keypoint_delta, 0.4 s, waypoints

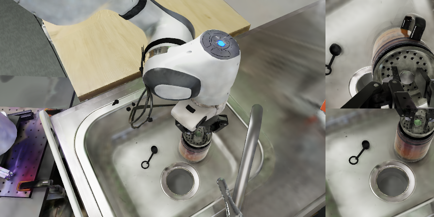R 99 648 322, 0 100 0, 100 0 1, 28. Camera 610, 0 85 53, 100 0 0

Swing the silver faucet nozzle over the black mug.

R492388501464502503544498499
